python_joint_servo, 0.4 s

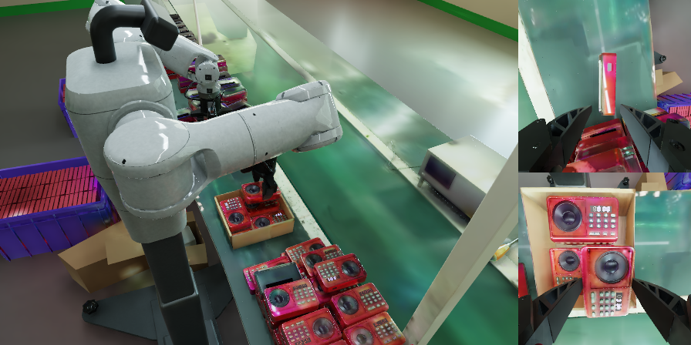R joints 0 -95 -37 -82 9 -6 51, 306 107 96, -9 5 -99, 3 100 5, 72. L joints 4 6 30 -105 9 1 -56, 245 459 97, 0 0 -100, -98 19 0, 56. Camera -1 -632 878, 28 69 -67, 93 -37 0
right.servo_j([0.005, -1.666, -0.649, -1.430, 0.162, -0.112, 0.895])
right.gripper.move(0.072)
left.servo_j([0.072, 0.097, 0.519, -1.828, 0.155, 0.010, -0.985])
left.gripper.move(0.056)

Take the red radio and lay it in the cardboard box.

right.servo_j([-0.012, -1.688, -0.677, -1.440, 0.112, -0.053, 0.861])
right.gripper.move(0.031)
left.gripper.move(0.058)
